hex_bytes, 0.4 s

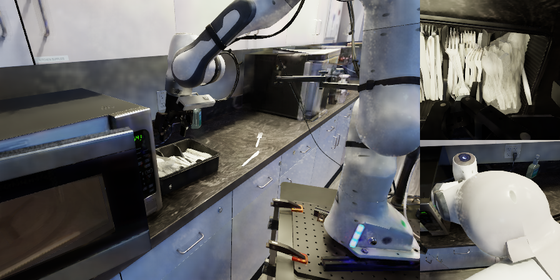R -138 322 770, -19 98 3, -66 -10 -74, 88. Camera 508, -1 39 92, 100 2 0

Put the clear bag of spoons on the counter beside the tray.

7C6802860800800800000
